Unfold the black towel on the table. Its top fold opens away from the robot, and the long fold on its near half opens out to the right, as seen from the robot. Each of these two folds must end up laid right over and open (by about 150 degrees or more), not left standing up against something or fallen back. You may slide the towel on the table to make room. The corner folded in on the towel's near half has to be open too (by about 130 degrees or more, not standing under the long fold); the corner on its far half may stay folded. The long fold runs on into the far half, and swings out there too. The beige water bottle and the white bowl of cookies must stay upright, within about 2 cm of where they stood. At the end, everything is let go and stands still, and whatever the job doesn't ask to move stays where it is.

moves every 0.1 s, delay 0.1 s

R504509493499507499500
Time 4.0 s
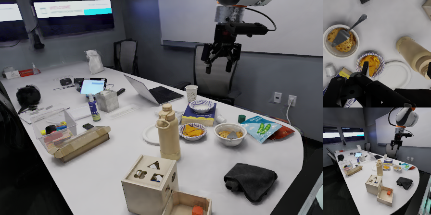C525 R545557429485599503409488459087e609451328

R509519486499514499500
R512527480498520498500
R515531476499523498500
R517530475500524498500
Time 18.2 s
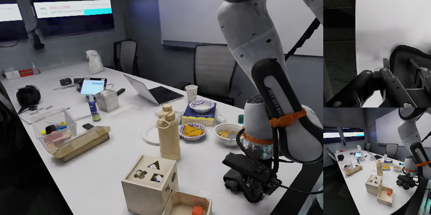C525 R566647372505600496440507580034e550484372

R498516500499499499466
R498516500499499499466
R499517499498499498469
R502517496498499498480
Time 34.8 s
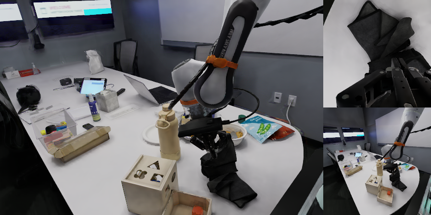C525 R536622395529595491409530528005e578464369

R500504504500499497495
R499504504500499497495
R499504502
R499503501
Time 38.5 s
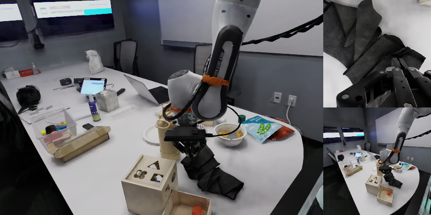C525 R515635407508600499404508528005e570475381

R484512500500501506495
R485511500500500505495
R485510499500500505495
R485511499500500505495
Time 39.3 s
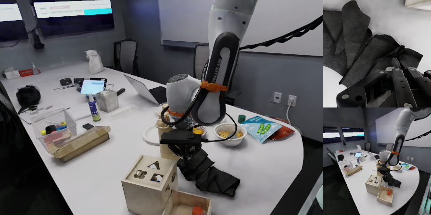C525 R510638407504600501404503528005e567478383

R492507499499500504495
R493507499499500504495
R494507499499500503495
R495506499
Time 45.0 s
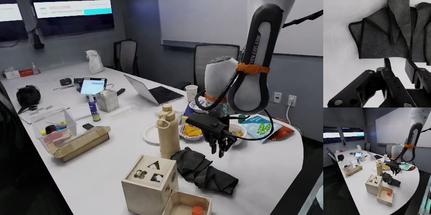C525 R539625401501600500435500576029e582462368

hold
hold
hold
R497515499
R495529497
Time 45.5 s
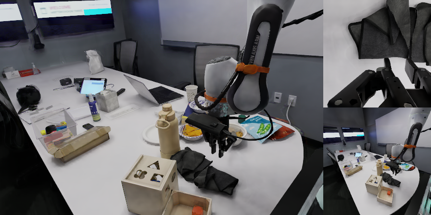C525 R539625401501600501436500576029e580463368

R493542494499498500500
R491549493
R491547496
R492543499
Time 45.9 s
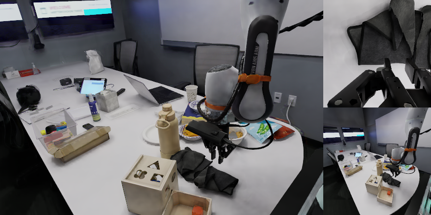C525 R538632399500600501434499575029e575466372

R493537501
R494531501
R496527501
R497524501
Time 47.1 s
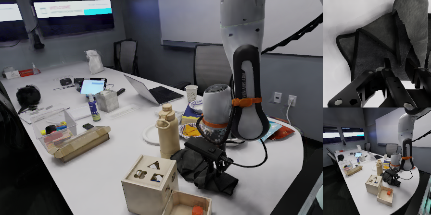C525 R537646399501600501434500575029e561479378

R498509499499500500471
R498509499499500500474
R499509499499500500485
R500507499499500500493
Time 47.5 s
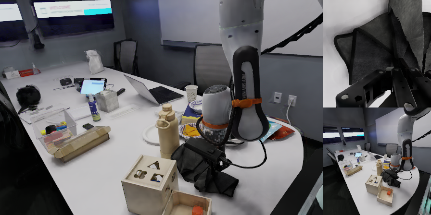C525 R536647399501600500434500575006e560480379

R500505500500500500493
R500505500500500500493
R500505500
R500505500
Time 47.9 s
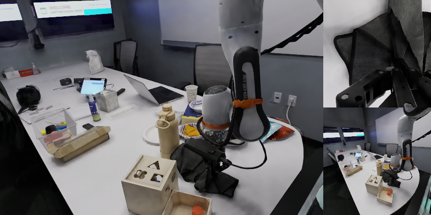C525 R536647399500600500434500575006e560480379

R500505500
R500505500
R500505500
R500505500
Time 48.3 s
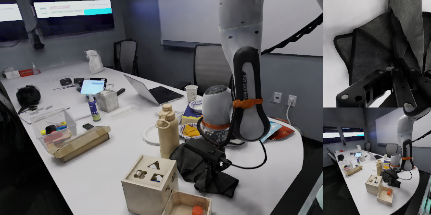C525 R536647399500600500434500575006e560480379

R500505500
R500505500
R500505500
R500505500
R500505500
R500505500
R500505500
R500505500
R500505500
R500505500
R500505500
R501499499
R502492499
R506491495
R509490492
R511489489
R511489489
R512489488
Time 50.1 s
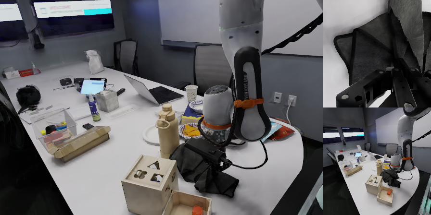C525 R537647399500600501434500575006e560480379

R512489487
R513489486
R513488485
R513488486
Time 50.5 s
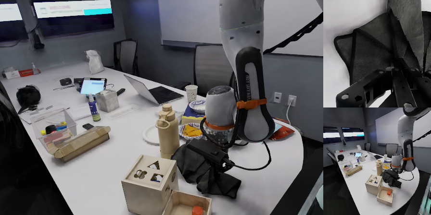C525 R539647397500600500434500575006e559480378

R511488488
R508488490
R506488493
R505488494
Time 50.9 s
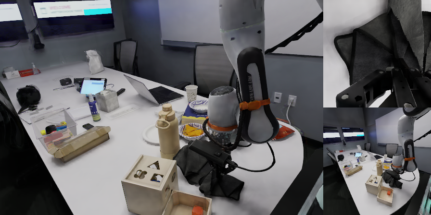C525 R540647395501600500434500575006e558480377

R505488494
R505488494
R504489495
R503491497
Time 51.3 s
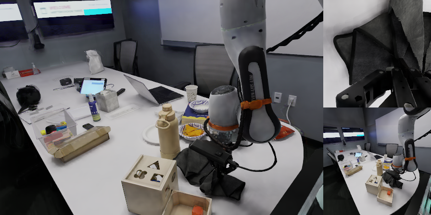C525 R541645394501600500434500575006e559478376

R502495499
hold
R501501501
R501503501
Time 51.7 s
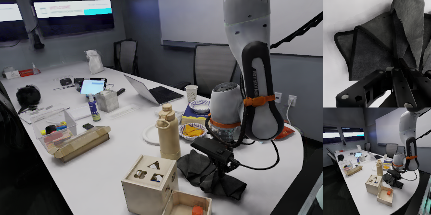C525 R541643393500600500434500575006e560476375

R501503501
R501503501
R501503501
R500503502
R500503502
R499503502
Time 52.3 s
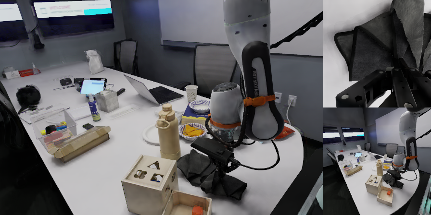C525 R542643393501600500434500575006e560476374

R499503502
R498503502
R499503502
R499502502
R499502501
hold
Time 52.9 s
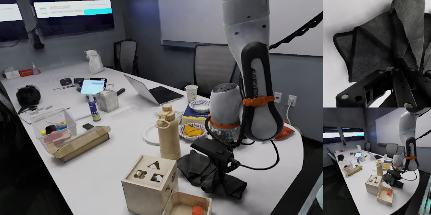C525 R542644394501600500434500575006e560477375

hold
hold
hold
hold
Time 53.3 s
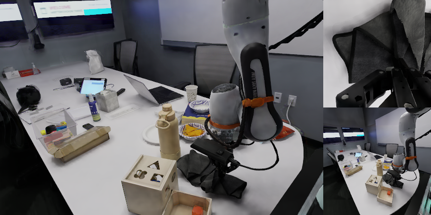C525 R542644394501600500434500575006e560477375

R499491501
R498483502
R503471500500502500493
R509460498
R516452497500505501493
R523447495500507501494
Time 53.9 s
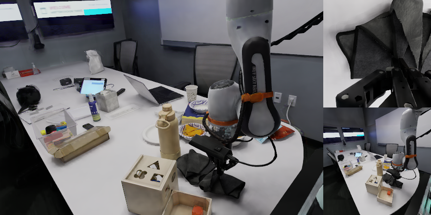C525 R541640394501600500435501576006e565473374

R529446495500510501494
R533447496500512500494
R537451498500514500494
R540455500501516499494
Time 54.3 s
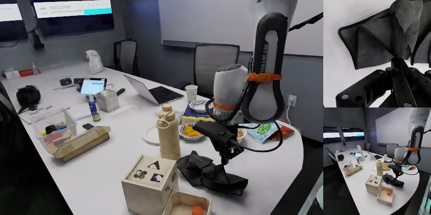C525 R545628395500600499443501582006e580463368

R545461503502518499494
R548466505502520498494
R550472508502521497494
R551477511501521497494
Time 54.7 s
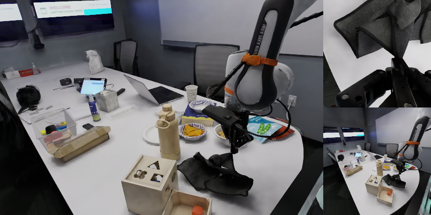C525 R556618397499600498463501593006e589455355

R548485513501520498494
R544492512501518498494
R538497511501516498494
R528499506501511499494
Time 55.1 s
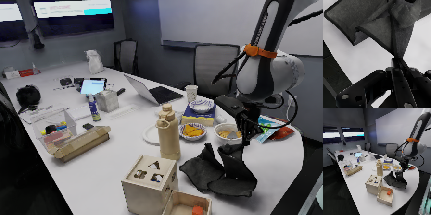C525 R566615401499600499478501598006e592453349

R523499505501510499494
R520500504501509499494
R519500505501509499494
R518501505501508499494
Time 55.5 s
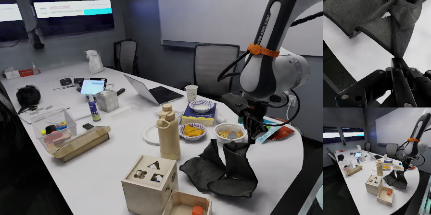C525 R571615403499600499487501599006e593453350

R517501505501507499494
R517502505501507499494
R516503505501507499494
R514503505501506499494
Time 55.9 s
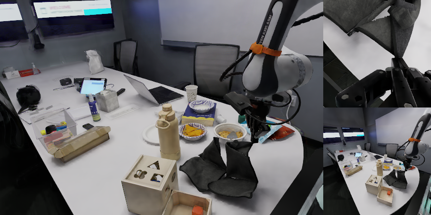C525 R574615404500600499494501600006e594453351

R511502504501504499494
R508502503501503500494
R506501503
R505501503
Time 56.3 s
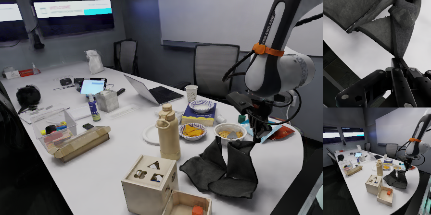C525 R576616404500600499496501600006e594454351

R505501503
R504501503
R503501502
hold
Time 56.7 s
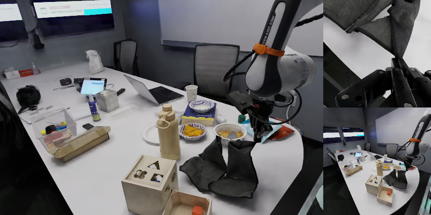C525 R577616405500600499497501600006e595454352

hold
hold
hold
hold
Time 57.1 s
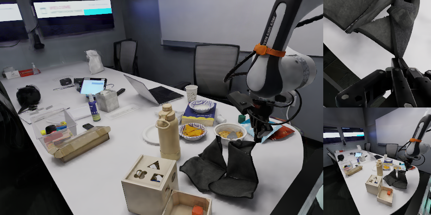C525 R577616405500600500498500600006e595454352

R497500504
R494500510
R492500514
R491501517
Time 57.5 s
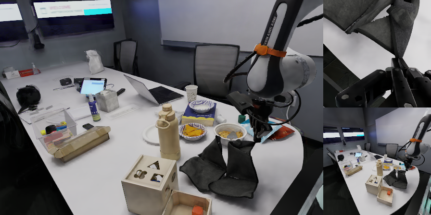C525 R576616406500600500497500600006e595454353

R491502516
R493502512
R494502510
R494502510
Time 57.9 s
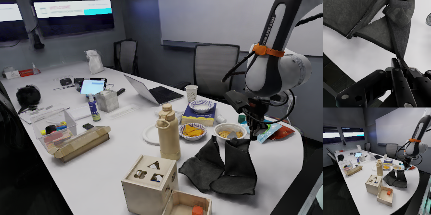C525 R574616409500600501497499600006e595454355

R494501511
R493501512
R495501509
R496501506
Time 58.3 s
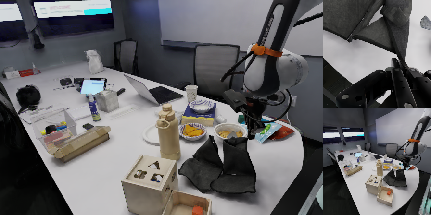C525 R573616412499600502498498600006e595455357

R497501503
R498501502
R498500502
R498500502
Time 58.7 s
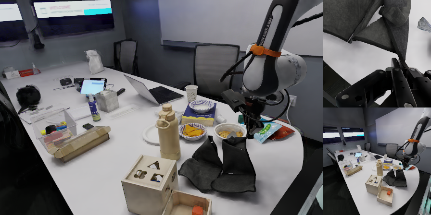C525 R573617413499600501498499600006e595455358

R498500501
hold
hold
hold
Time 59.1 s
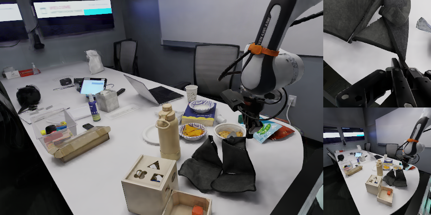C525 R573617413500600500498500600006e595455358

hold
hold
hold
hold
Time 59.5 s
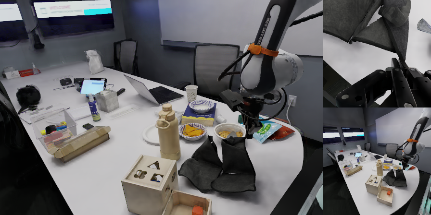C525 R572617413500600500497500600006e595456358

R509505498500501500494
R517510496500503500494
R525514494500504500494
R528517493501504500494
R526517495502504501494
